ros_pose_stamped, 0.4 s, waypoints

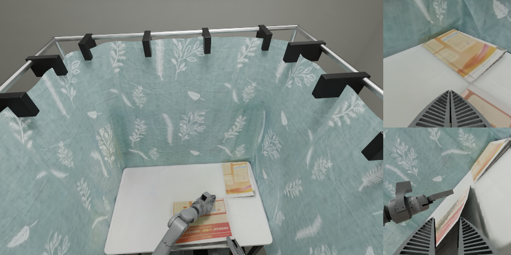R 267 -164 75, 94 34 -9, 14 -60 -79, 41. L 525 -108 58, 58 -56 -59, -70 -72 0, 0. Camera -44 45 1291, 70 -3 -71, -6 -100 -2
right_pose: {position: {x: 0.2667, y: -0.1641, z: 0.0751}, orientation: {x: -0.708, y: 0.209, z: -0.545, w: 0.398}}
right_gripper: {position: 0.0409}
left_pose: {position: {x: 0.5251, y: -0.1081, z: 0.0582}, orientation: {x: 0.825, y: -0.335, z: 0.422, w: 0.170}}
left_gripper: {position: 0.0000}

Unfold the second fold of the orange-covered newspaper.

right_pose: {position: {x: 0.2760, y: -0.1633, z: 0.0975}, orientation: {x: -0.688, y: 0.300, z: -0.506, w: 0.424}}
right_gripper: {position: 0.0453}
left_pose: {position: {x: 0.5362, y: -0.0523, z: 0.0737}, orientation: {x: 0.837, y: -0.269, z: 0.430, w: 0.203}}
